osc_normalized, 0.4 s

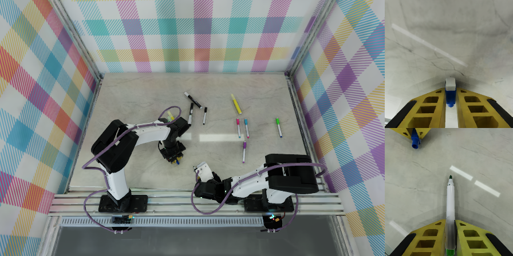R 113 -28 13, 59 38 -71, 55 -83 1, 8. L 199 90 15, -17 -10 -98, 55 -83 -1, 10. Camera -169 1 952, 50 1 -87, 0 -100 -1

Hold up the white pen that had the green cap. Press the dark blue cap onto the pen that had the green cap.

[0.001, -0.003, 0.104, 0.000, -0.004, -0.001, 1.00, 0.058, -0.127, 0.141, 0.002, 0.003, 0.090, 1.00]
